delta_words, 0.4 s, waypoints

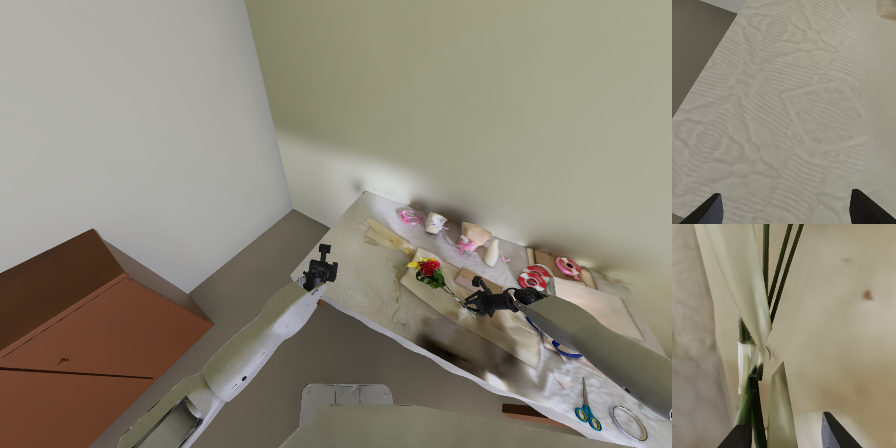R 563 830 280, -49 84 24, 74 25 62, 34. L -42 717 398, 13 71 69, 98 0 -18, 62. Base. Camera 909, 0 75 66, 100 0 0

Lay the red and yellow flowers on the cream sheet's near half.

R right 64 down 3 near 29 tipnear 1 ccw 17 close 34 L right 0 tipaway 0 open 1 B500500500
